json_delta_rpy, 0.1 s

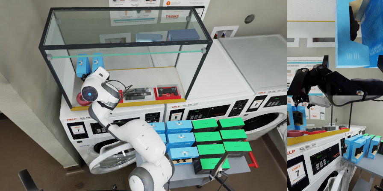R 746 173 216, 84 7 -54, -8 100 0, 85. Camera 4 -12 1028, 58 -8 -81, -5 -100 7

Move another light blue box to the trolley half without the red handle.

{"arm": {"position": {"x": 3.6, "y": 0.1, "z": -2.3}, "rotation": {"roll": -0.1, "pitch": -0.1, "yaw": -0.1}, "grip": 0.96}}
